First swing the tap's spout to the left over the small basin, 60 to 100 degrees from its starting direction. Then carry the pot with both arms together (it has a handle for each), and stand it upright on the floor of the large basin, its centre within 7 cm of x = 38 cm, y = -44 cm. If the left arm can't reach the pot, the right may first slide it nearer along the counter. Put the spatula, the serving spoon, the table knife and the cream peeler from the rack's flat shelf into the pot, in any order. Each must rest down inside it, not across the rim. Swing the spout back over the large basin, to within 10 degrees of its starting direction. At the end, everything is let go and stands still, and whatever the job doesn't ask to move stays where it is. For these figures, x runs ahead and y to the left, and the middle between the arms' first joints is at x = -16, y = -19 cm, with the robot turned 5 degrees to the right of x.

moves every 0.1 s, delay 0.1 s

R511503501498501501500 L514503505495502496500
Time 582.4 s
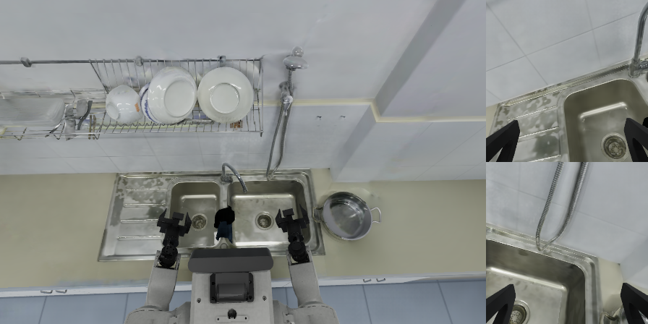C561 R560796352498535594594468514090e577800196 L435797346498537593594532489089e423800192

R524507502495502502500 L528504512490505492500
R525507502496502501500 L528499515493505493500
R523505503496501501500 L524495518494503493500
R523507502495501502500 L528502517491504492500
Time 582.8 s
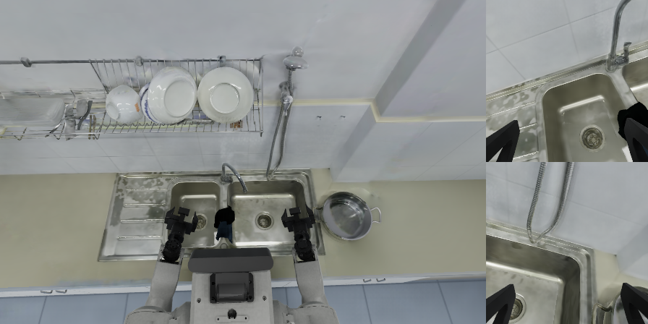C561 R567799352499541591595472514090e578801197 L443799350506549587596521481089e425804199

R522505502496502501500 L528503514492504492500
R524505503497502501500 L527500516493504493500
R524507503496501503500 L527503516494504491500
R518505501497501501500 L523499514497504493500
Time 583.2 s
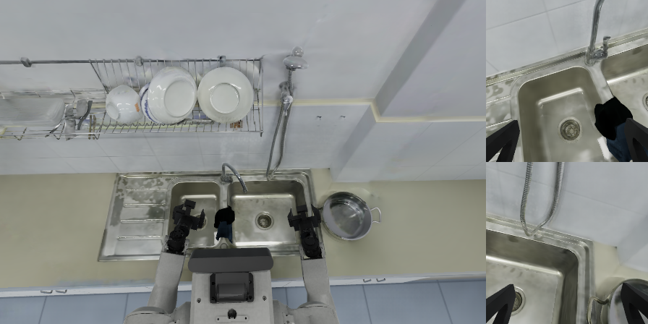C561 R575801354499545589596475513090e580801199 L453803353517558580596509473089e426807208

R509500501 L508497507497500498500e415484536
R504501500498500501500 L504498506495500500500e399478542
R515503501497501502500 L515504509491503498500e393473560
R525504503496501502500 L526507514487505495500e404472575
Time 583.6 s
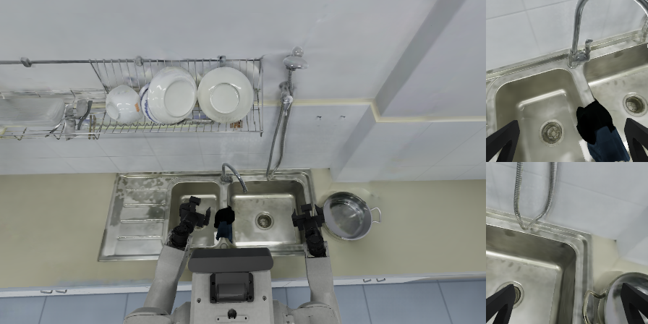C561 R579803354499549587596477513090e583801201 L461803355524559577595500470089e416806217

R526505503496502501500 L530507516486506494500e423475577
R523505502496501501500 L533512519488503498500e451482571
R522505502496501502500 L534512522492501501500e478491563
R522507502496501501500 L536510523496499502500e500498553
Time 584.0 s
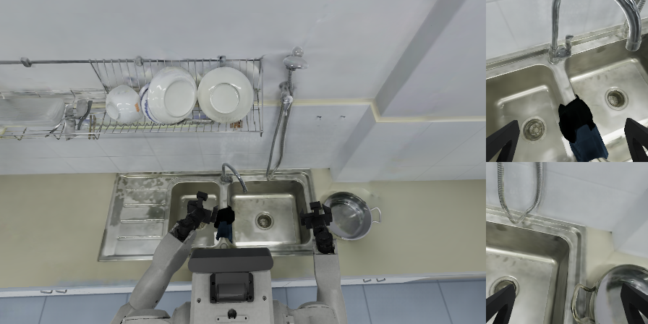C561 R588806355499554584597480513090e586800204 L471807359530566569594493467089e402802233

R525505502496502501500 L540507523500497503488e515504543
R524505501496501502500 L538503522504496504488
R525504501496502502500e518495505 L535500520505496503495
R525505501496502501500e520494505 L534502518505496503494e526506525
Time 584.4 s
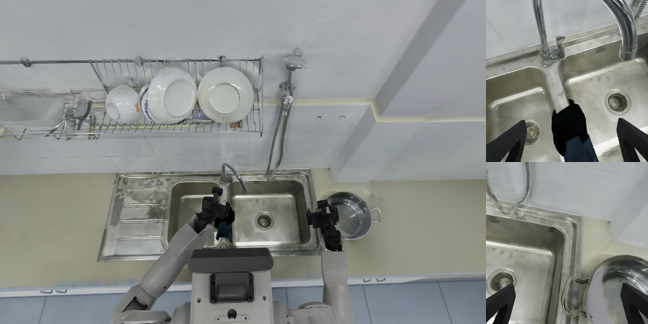C561 R596808356500558582598483512090e590800206 L483811365523568570595498470076e406803245

R525505500495501501500 L536504517504496503494e526504525
R525505500496501501500 L534502518504497503500
R525504500496502501500 L531500522505496503490
R524505499496502502500 L536503519505497503490
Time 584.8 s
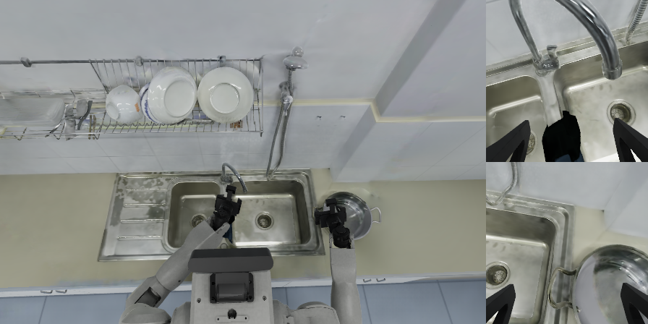C561 R607811356501563577598485511090e597797208 L496815372514565574597506476065e418806253

R523504499496501502500e519492503 L537505516504496504495
R528505498496502500500e521490503 L530508521503492503500
R532506497495503499500 L527510526502490501500
R524505497496504499500 L519506519501493500500e546504501
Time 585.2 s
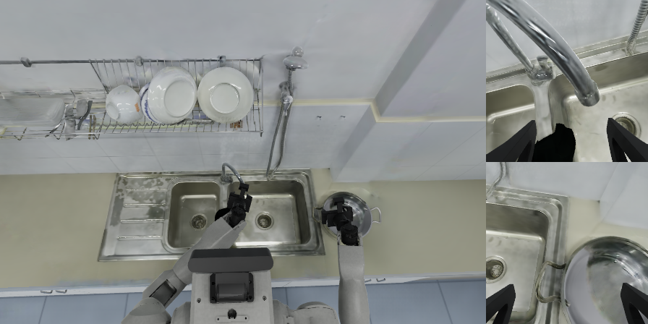C561 R615813357501567574599488510090e602795210 L506820378505564577598512483060e430807258

R523506497497504499489 L510507520500491498500e547503495
R527507497497504499489e516491500 L503512523499486497500
R534508495496505498488e520488500 L498519512497490497486
R540506493495505496494 L491512502498497497486e514502489
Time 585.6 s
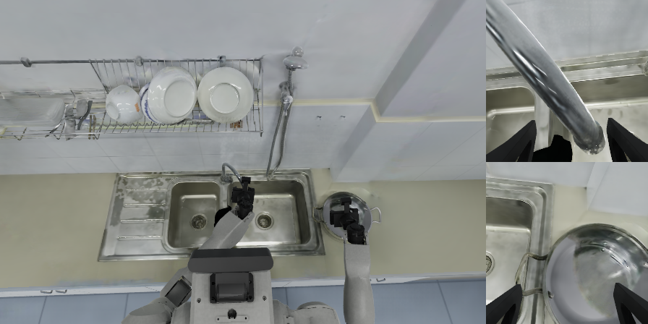C561 R624816356506570571599487505076e606794211 L508825386495564577599511498056e445808259

R536507492495505497490 L476501495499502497484e491505480
R531510492495505499493 L463499488499503499491
R521507494497503499500 L466499491501502501495
R521504494497503499494e515489498 L461499496501502501500
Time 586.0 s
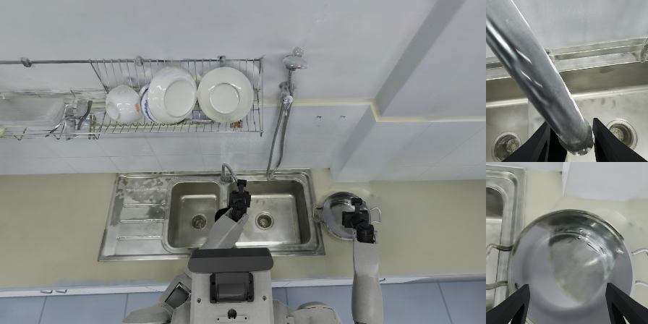C561 R637819354513574566599484499064e611790212 L503827382503567574600505491036e443809253

R525504493497504498494e518487498 L459498497501504500500
R525503493497503498500 L460497497501504500500
R525505493497504498493 L455496502502503501500
R524507493497504499493 L456495504501505500500
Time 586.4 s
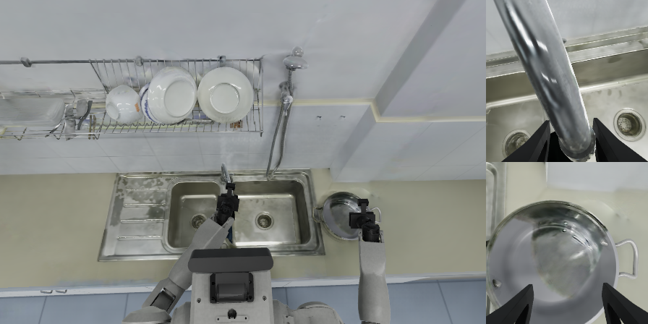C561 R646820353517576563598482495057e616787213 L491828378511568573599502483036e427809249

R522507493497503499500e515488499 L461496503501505500500
R523506493496503499493e518485499 L457495508501504501500e448483509
R527504494496504497493 L458496511501505500500e445479513
R525505495497504498500 L461497510501506500500e448477513
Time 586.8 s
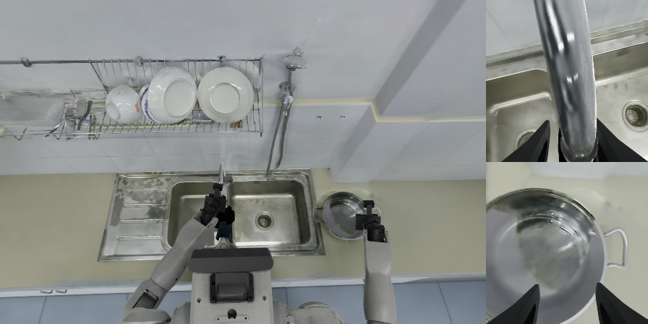C561 R654824350521579558598480491045e620784213 L479828377519568571597499475036e411804248

R522508495497504499489e512490503 L456494517502505501500e450475515
R524508496496505498489e515488505 L456493521502505501500
R523504498496504497495 L463493522501504501500
R525505499497503498500 L464493525502504500500
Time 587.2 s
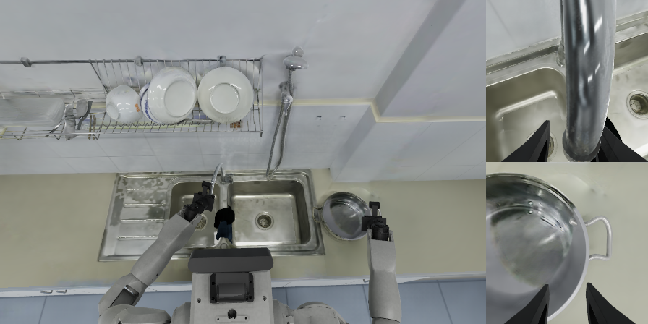C561 R663828349527581552596477486031e624781215 L466829380528569567594497465036e392796252

R525509500498503499500 L465493528502506499500e467473521
R521508500e516486506 L469494525501504500500e472475520
R522509504499502499500e519484509 L465490526502502502500
R527512507498501498500 L469488524502504500500
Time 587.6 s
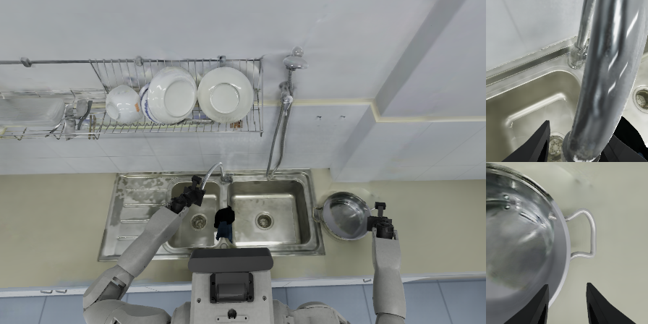C561 R671832349529582549596476483032e627779218 L455829386534569564590494458036e381787257

R529515507498503498500 L477480506502503499512
R521512510499503499500 L477474493502499502512
R514509511e511491516 L484473486502499501507e476482489
R509504507e513487509 L495488488e483486495
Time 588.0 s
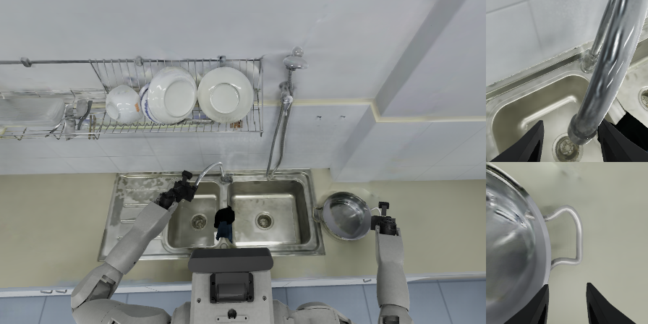C561 R679840351532583545595474481032e631776224 L446820388536567564589495455047e374781258

R513498506500501498500 L496493490500500500511
R514499506 L495489492501500500511
R509505505 L497488490501500500506
R505504505499500500500e508491508 L496489493
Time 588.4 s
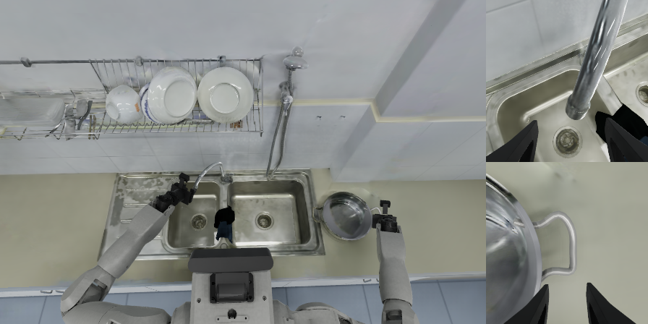C561 R683842353534583545594472480032e634773228 L444817383536568564589495455057e369777255

R506503503e510489506 L497491496e489487500
R508497504 L499493495e488486502
R510494505 L497493496
R506498505 L496487502
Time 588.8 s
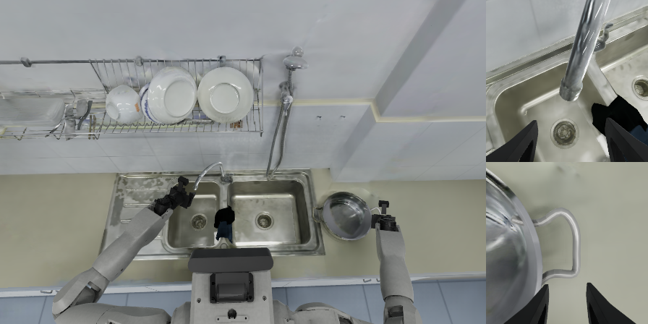C561 R684845354533584543594473481032e636771230 L443817378536569562589494455057e365773253

R505501503500501500500e507492506 L498487500
R504501502e509489504 L499492499
R505496502 L500494501e495493503
R506493503 L500498502e496494504
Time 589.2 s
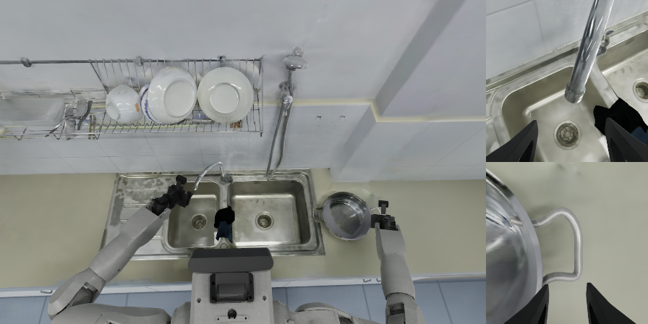C561 R685846354533584542594472481032e638769232 L442813378536568564589495456057e363771253

R503495502 L501498502
R501497501 L500493506
L500493505
L501496503
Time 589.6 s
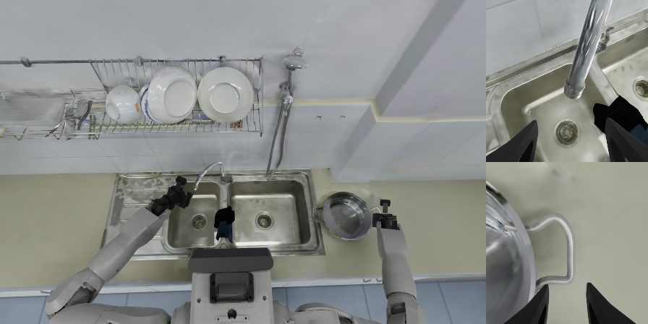C561 R686845355534584543594472480032e638768232 L442814378536568564589495455057e362770253

hold
hold
hold
hold
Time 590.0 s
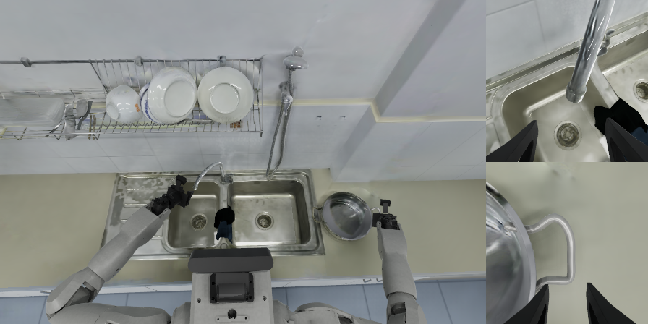C561 R686845355534584543594472480032e638768233 L442813378536568564589495455057e363770253

hold
R505509506 L514503494496499499500
R509518511500499500500 L528505487493498499500
R511520513 L537504484492499498500
R511515515501499500500 L541503483492499497495e516515510
R511515515 L537506483492498498495e515512511
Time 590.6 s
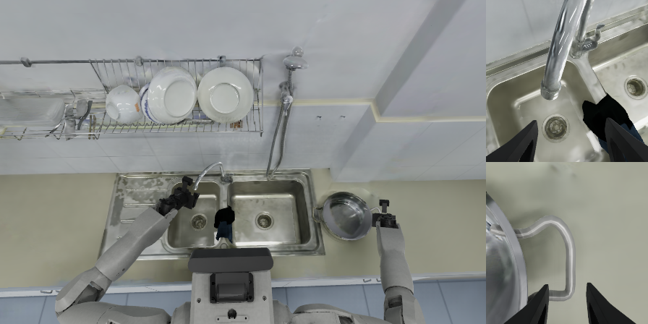C561 R690852359534584543594471482032e637770239 L453815374534574558591489460056e368776256

R509515514501499500500 L533503486493499498500
R504515512e496503519 L532499489493498498500
R503514510 L536502486492497498500e518512514
R503511509 L537503485493498497500e514507516
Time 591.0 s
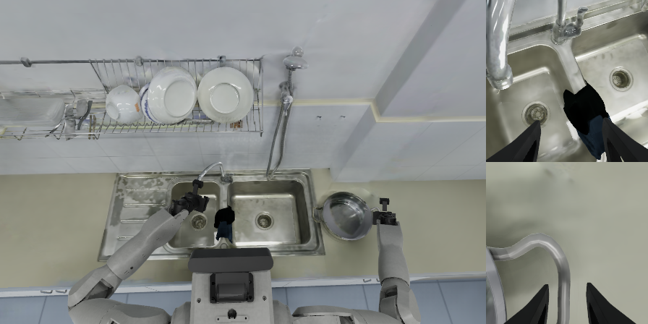C561 R692858362534583544594471483032e635771245 L463817369533579552592485465052e374780259

R503504507501500500469 L536501486493499498493
R499501504501500501469 L531498491494497499493
R498502500500500500483 L536500488493498497500e518507517
R499502500500500500490 L539504484492499497500e515503520
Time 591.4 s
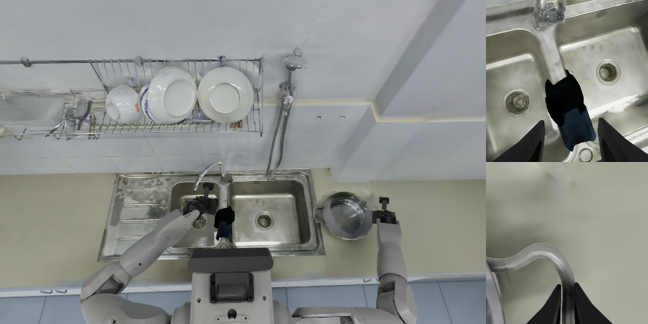C561 R693859364533583545594472482011e635772249 L479819362533584543593478471045e382785264

R499502500500500500490 L532502488493498499500
R498502500500500500490 L527497495495496499500
R498502496 L537502488492498497493e508490532
R497502492 L538506485491498498493e494466553
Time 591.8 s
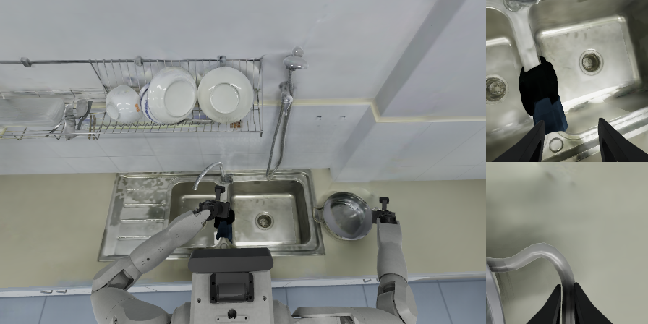C561 R693859364533583545594472482011e635772248 L489820358534587537594474476043e387787270

R497501491500499500490 L532505490492497500500e489452565
R495501484499498501490 L531501497492494500495e495446573
R493501478499497501490 L538505493490494500495e504444578
R494501475499497501490 L543509488488494500500e513447576
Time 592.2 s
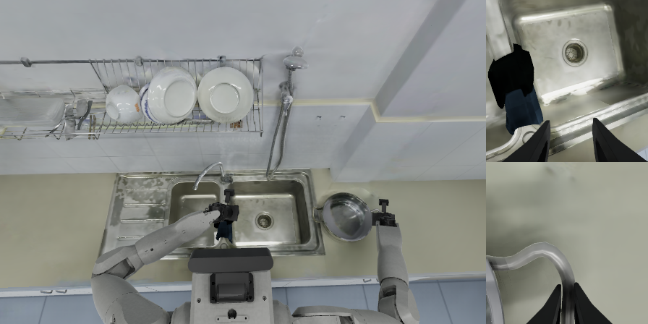C561 R692859361533583546594472483011e635771244 L500821353536588531593469479034e387780282

R496502474 L548512487487494499500e523459566
R496501474498498500490 L553512488488494498500e532472557
R495501476499497500490 L554510489490495497500e536482547
R496501480499497500490 L554510491494497495500e536494532
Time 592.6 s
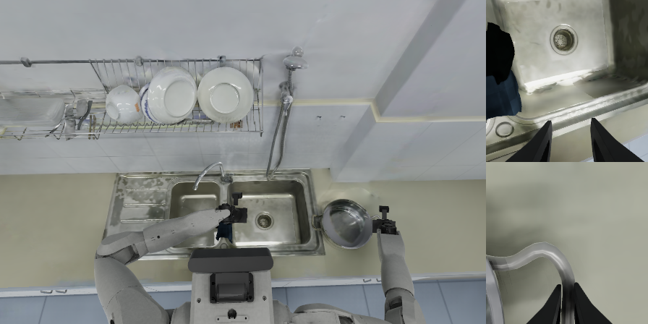C561 R690859352532583546595472485011e638769235 L511826349537590522593465488033e391773295

R497501484 L549506495498500493500
R497501488 L538505497500500493500
R498501493 L531513493499500494500
R499501496 L533516491499500493500
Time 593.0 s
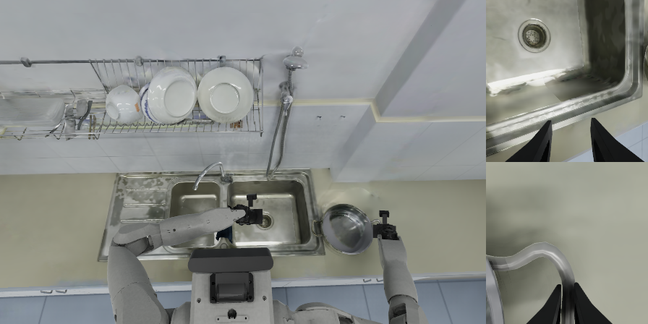C561 R690859347532582547595472486011e639766230 L530828348545587520589456490033e403774303

L534515490499500494500
L536514490498500494500
L537514492498501493500
L534514494499500493500
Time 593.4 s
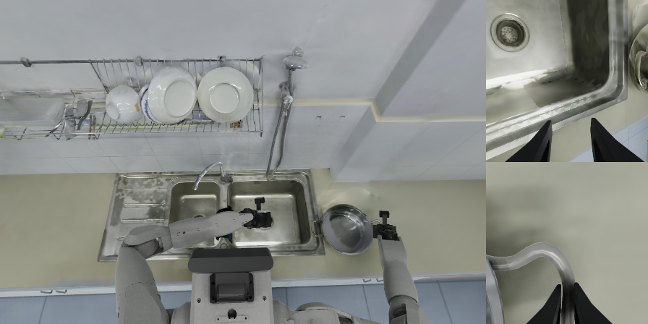C561 R690859347531582547595472486011e639766230 L542832346552583519585449490033e410779302

L533515494499500494500
L535515492499501493500
L534514493499501494500e527519487
L534514493499500494500e528520484
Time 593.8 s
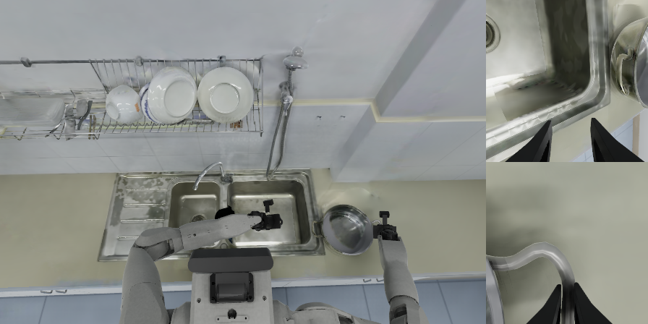C561 R690859346531583547595472487011e639766230 L555837346560578519580441490033e420783301

L536516490498500493500
L535516490498501493500
L534515492499501494500
L534513494499500494500
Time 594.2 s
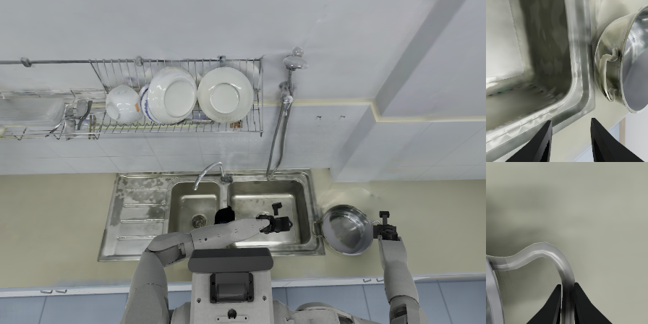C561 R690859346531583547595472487011e639766230 L568842344567572518574433491033e430789297

L532512493499500494500e528512486
L522509493499500496500e519510487
L517509492498500497500
L517507495499501497500
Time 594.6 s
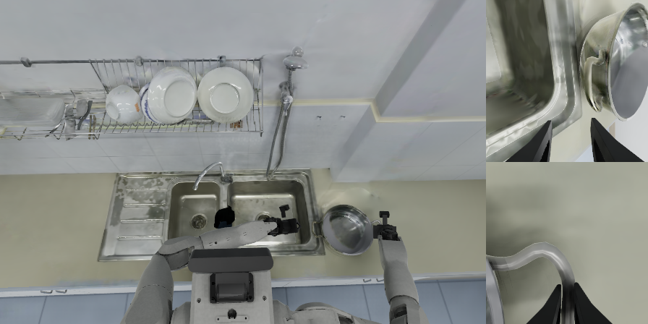C561 R690859346531583547595472487011e639766230 L579846342573566518568427492033e440793294

L515508497499500497500
L514506497
L512504496500501498500
L510504495
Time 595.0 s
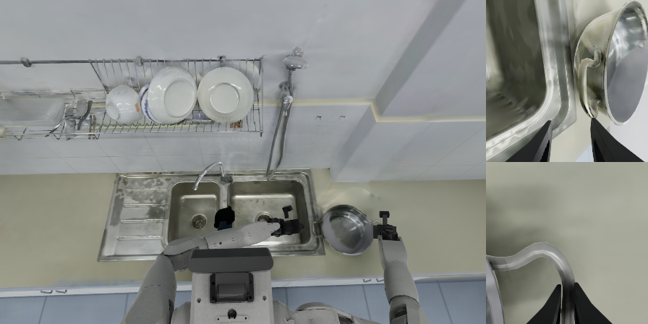C561 R690859346531583547595472487011e639766230 L584848343575564518566425491033e444793293

L508505496499500499500
L508506496499500498500
L508505496
L506504497
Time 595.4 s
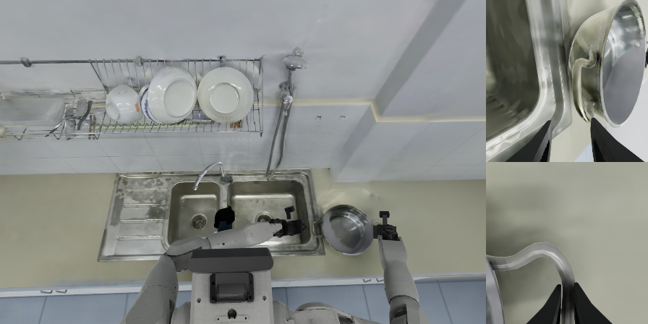C561 R690859346531583547595472487011e639766230 L586849343576563518565424492033e447793293

L504503497
L503502497e503504494
L501502497
L501503496
